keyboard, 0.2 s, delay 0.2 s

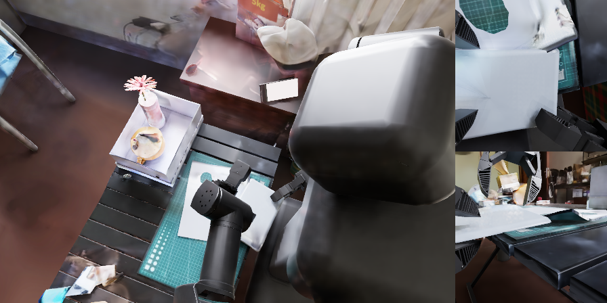R 160 1096 298, -84 20 -50, 17 98 11, 28. L 46 1068 250, 35 93 6, 79 -26 -56, 73. Camera 1102, 0 92 40, 100 0 0

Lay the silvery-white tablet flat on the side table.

R> r1 x28 L> a11 r16 s6 x1
